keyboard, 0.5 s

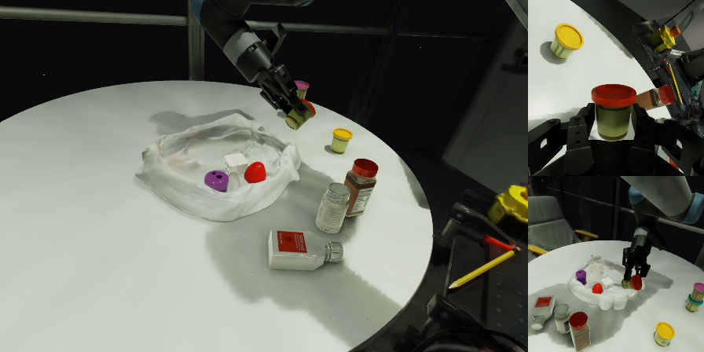R 99 255 631, 72 58 -37, 14 -65 -75, 41. Camera 383, 7 57 82, 99 -12 0

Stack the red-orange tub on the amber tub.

> d71 r5 w38 i24 e5 l30 x40
